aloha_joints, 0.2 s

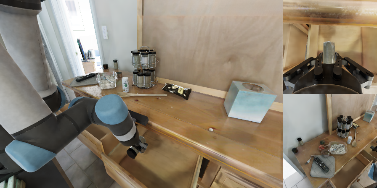R joints -249 -72 139 -160 -71 -80, 344 -297 -103, 33 6 -94, 21 -98 1, 40. Camera 132 -546 337, 62 62 -48, 70 -72 -2
[-4.347, -1.262, 2.424, -2.798, -1.235, -1.404, 0.47]

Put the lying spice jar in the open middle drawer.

[-4.315, -1.015, 2.402, -3.040, -1.235, -1.328, 0.00]
